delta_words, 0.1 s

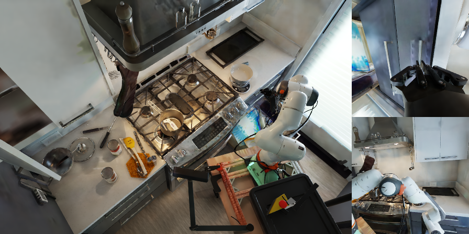R 713 1589 1142, -57 49 66, -31 -87 38, 12. Camera 1517, 0 87 49, 100 0 0

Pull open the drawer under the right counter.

R right 48 down 2 near 45 tipaway 0 close 12
